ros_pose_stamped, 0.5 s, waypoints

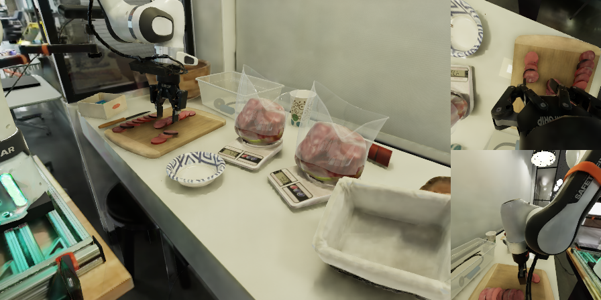R 455 114 74, -19 -3 -98, -23 97 2, 66. Camera 1 -667 416, 59 66 -47, 73 -68 -3
pose: {position: {x: 0.4548, y: 0.1136, z: 0.0742}, orientation: {x: 0.117, y: -0.988, z: 0.004, w: 0.097}}
gripper: {position: 0.0656}

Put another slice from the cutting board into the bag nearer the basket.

pose: {position: {x: 0.4541, y: 0.0988, z: 0.0345}, orientation: {x: 0.114, y: -0.989, z: 0.014, w: 0.096}}
